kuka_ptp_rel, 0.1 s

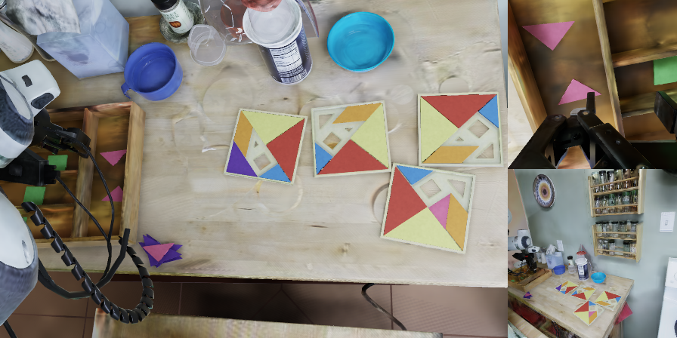R joints 32 13 6 -131 -2 145 47, 417 338 77, 0 2 -100, 13 99 2, 60. Camera 144 -205 856, 28 24 -93, 7 -97 -23

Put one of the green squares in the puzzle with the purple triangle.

PTP_REL {A1 0.43, A2 0.62, A3 0.19, A4 0.95, A5 -0.11, A6 -0.56, A7 -0.01}
GRIP(59.6)
